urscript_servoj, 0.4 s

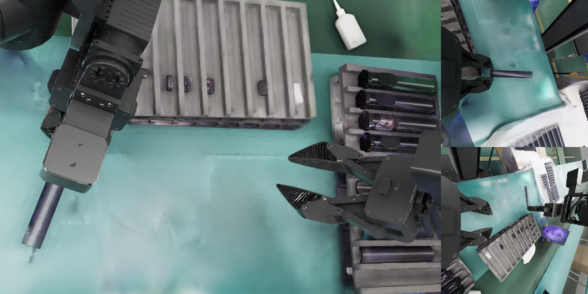R joints -36 -90 81 -150 -53 27 -9, 224 -134 124, 31 55 -78, 87 -49 0, 36. L joints -52 37 -78 -94 -28 -53 -89, 277 124 49, -22 8 -97, 35 94 0, 20. Camera 146 199 748, 16 -36 -92, -6 -93 35
servoj([-0.6338, -1.5623, 1.4099, -2.6164, -0.9212, 0.4799, -0.1527]) # right
rq_move(156) # right
servoj([-0.9159, 0.6497, -1.3543, -1.6385, -0.4842, -0.9273, -1.5539]) # left
rq_move(199) # left

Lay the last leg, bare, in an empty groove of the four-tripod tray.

rq_move(155) # right
servoj([-0.8988, 0.6835, -1.3286, -1.9120, -0.4209, -0.2850, -1.5870]) # left
rq_move(216) # left
